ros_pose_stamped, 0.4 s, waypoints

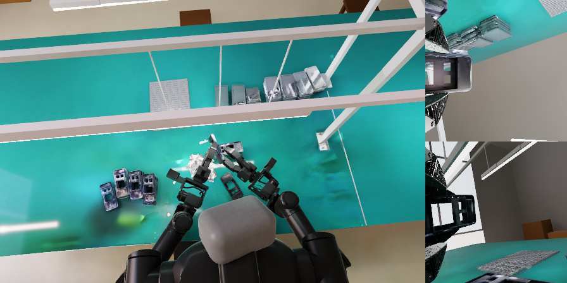R 460 -22 177, 71 70 9, -7 20 -98, 73. L 488 12 187, 90 -43 -5, -7 -24 97, 54. Camera 59 43 1290, 38 -2 -93, -9 -100 -1
right_pose: {position: {x: 0.4603, y: -0.0223, z: 0.1766}, orientation: {x: -0.594, y: 0.317, z: -0.220, w: 0.706}}
right_gripper: {position: 0.0733}
left_pose: {position: {x: 0.4878, y: 0.0118, z: 0.1870}, orientation: {x: 0.654, y: 0.308, z: 0.437, w: 0.536}}
left_gripper: {position: 0.0541}

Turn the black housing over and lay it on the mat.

right_pose: {position: {x: 0.4622, y: -0.0273, z: 0.1783}, orientation: {x: -0.594, y: 0.317, z: -0.220, w: 0.706}}
right_gripper: {position: 0.0793}
left_pose: {position: {x: 0.4857, y: 0.0178, z: 0.1873}, orientation: {x: 0.655, y: 0.308, z: 0.435, w: 0.535}}
left_gripper: {position: 0.0430}
